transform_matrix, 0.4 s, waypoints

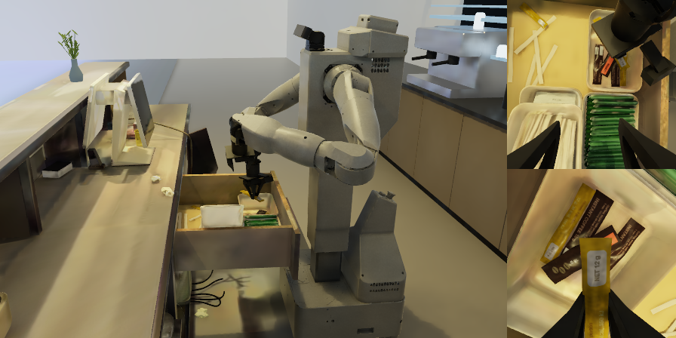R 352 90 -82, -4 10 -99, 84 54 2, 20. L 420 227 99, -6 -46 -89, -100 -4 9, 54. Camera 550 1857 689, -10 -93 -34, -99 11 0
right matrix: -0.542 0.840 -0.041 0.352 0.834 0.543 0.095 0.090 0.103 0.017 -0.995 -0.082; gripper: 0.020
left matrix: 0.074 -0.996 -0.058 0.420 -0.888 -0.039 -0.458 0.227 0.454 0.086 -0.887 0.099; gripper: 0.054

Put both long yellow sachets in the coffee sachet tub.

right matrix: -0.529 0.847 -0.045 0.345 0.842 0.531 0.097 0.092 0.106 0.014 -0.994 -0.083; gripper: 0.000
left matrix: 0.072 -0.996 -0.058 0.418 -0.890 -0.038 -0.455 0.226 0.451 0.084 -0.889 0.098; gripper: 0.055
